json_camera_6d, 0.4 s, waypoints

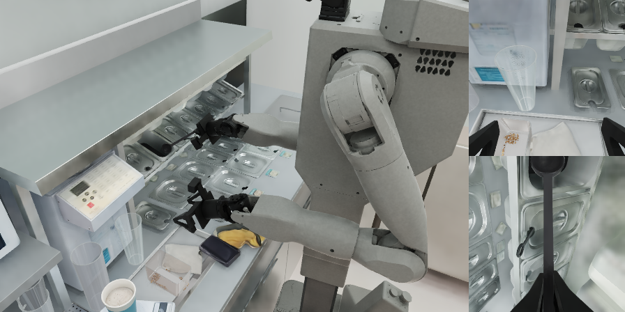R -145 -97 1519, -67 6 74, -49 -79 -38, 9. L -157 170 1212, -84 11 53, 40 -52 75, 89. Camera 1061, 0 -83 -56
{"right": {"position": [-0.145, -0.097, 1.519], "rotation": [-0.557, 0.615, -0.558, -0.488, -0.786, -0.379], "gripper": 0.009}, "left": {"position": [-0.157, 0.170, 1.212], "rotation": [-0.361, -0.845, -0.394, 0.399, -0.522, 0.754], "gripper": 0.089}}

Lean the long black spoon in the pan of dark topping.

{"right": {"position": [-0.195, -0.064, 1.524], "rotation": [-0.631, 0.679, -0.375, -0.618, -0.732, -0.288], "gripper": 0.000}, "left": {"position": [-0.157, 0.170, 1.212], "rotation": [-0.360, -0.845, -0.395, 0.399, -0.522, 0.754], "gripper": 0.089}}
